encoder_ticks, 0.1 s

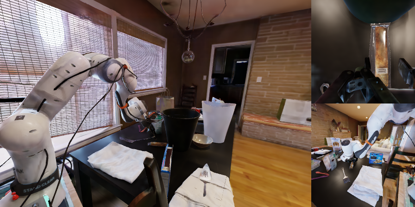R joints -10 37 21 -108 -72 140 -66, 673 45 70, 35 -40 -85, -76 -65 -1, 49. Camera 1 -601 537, 70 68 -21, 70 -71 2
1936,2473,2286,818,1227,3639,1301,49

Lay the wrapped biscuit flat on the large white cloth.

1937,2487,2283,824,1227,3631,1306,50
